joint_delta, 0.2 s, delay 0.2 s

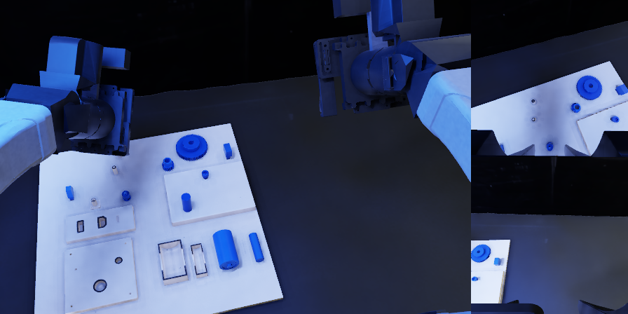R joints 0 72 71 -41 -1 -1, 336 -247 227, 74 2 -68, 2 -100 -1, 74. L joints -20 94 73 -28 -2 -2, 391 114 138, 63 -19 -76, -30 -96 0, 36. Camera -122 5 725, 61 -11 -78, -18 -98 0

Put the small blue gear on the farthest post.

L454619562541509510501
